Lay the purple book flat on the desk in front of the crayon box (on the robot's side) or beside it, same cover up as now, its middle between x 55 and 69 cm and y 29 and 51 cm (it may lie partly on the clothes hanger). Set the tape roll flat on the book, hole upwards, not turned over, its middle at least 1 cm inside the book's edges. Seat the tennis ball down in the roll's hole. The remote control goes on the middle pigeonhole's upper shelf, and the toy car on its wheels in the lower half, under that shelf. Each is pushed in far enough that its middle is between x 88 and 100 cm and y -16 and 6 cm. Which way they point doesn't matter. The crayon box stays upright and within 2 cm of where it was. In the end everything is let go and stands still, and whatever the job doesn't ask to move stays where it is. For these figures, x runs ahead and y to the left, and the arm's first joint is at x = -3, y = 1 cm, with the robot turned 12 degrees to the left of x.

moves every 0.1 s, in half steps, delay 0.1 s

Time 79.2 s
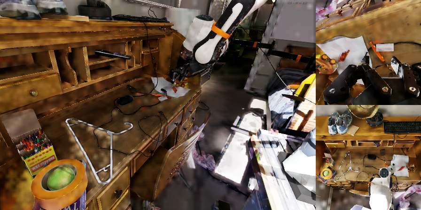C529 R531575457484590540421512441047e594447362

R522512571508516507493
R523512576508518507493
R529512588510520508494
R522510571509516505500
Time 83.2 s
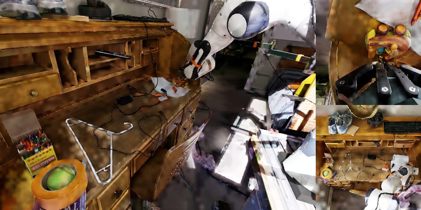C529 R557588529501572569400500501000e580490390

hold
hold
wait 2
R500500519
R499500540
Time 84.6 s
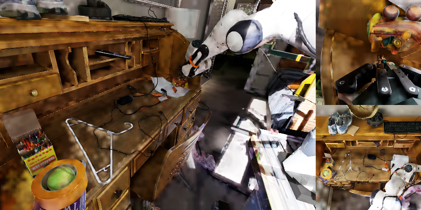C529 R558590542502573568400501502000e586503397

R494528530
R495526526
R497520522
R497514520
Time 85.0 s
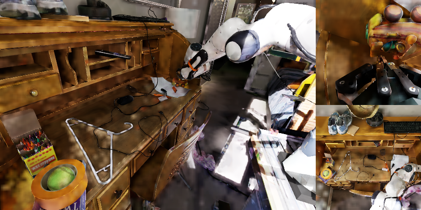C529 R558595545502573568400502501000e587510399

R499508516
R500502513
R499502502501508503500
R501504492501514503500
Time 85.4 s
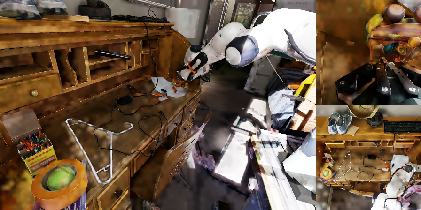C529 R558596546502573569400502501000e588514399

R503502486501524503500
R505502480501532503500
R506502477501536503500
R509502475501538503500
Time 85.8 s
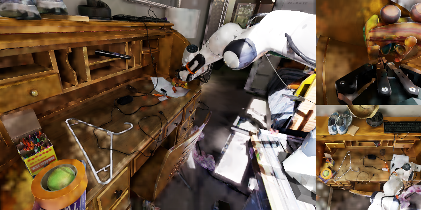C529 R557596545507572569400501509000e585514398

R512502483501528503500
R515504488501518503500
R519482494499512502500
R522460497499510502500
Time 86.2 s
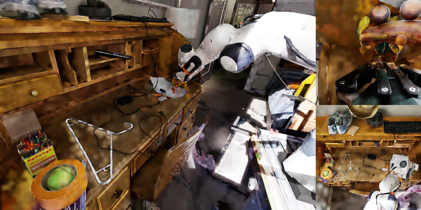C529 R556596543516572568402501522000e580514395

R520438496499508502500
R517422493499508502500
R514442465497496501500
R514466441496486501500
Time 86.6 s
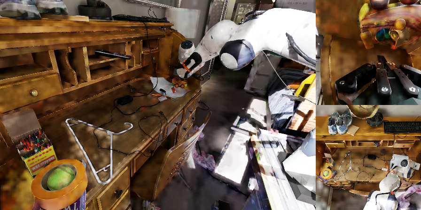C529 R556589544516571569403500523000e580511394

R512490428496480501500
R512502434495484502500
R510504434495484502500
R504498438496484501500
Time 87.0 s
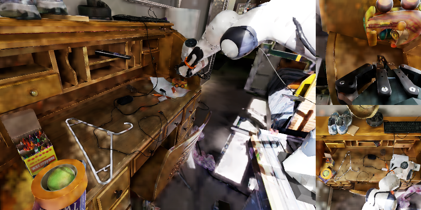C529 R557587539512571570401501516000e578502392

R503496442496484501500
R502492446496484501500
R501492449497486503500
R502492452497486503500
